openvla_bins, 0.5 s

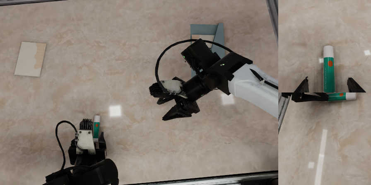R 73 50 652, -69 54 49, -21 -79 57, 52. L -145 138 701, 2 -56 83, 100 4 1, 53. Camera 752, -2 -25 -97

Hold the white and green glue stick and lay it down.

128 128 128 128 128 128 138 130 130 139 128 129 128 142
